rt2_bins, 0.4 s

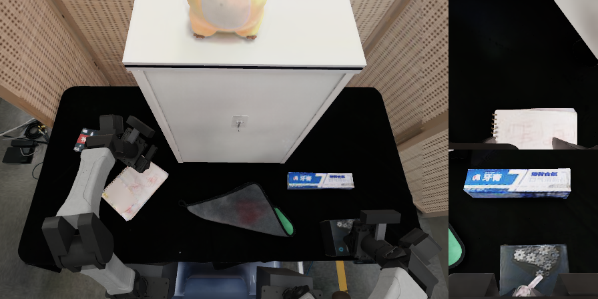R 189 -399 113, 51 12 -85, 10 -99 -7, 17. L 407 305 67, 33 -22 -92, -52 -85 1, 74. Camera 149 -8 901, 37 1 -93, 7 -100 1

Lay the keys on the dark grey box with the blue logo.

0 128 128 119 128 128 128 255 128 128 128 128 128 128 0
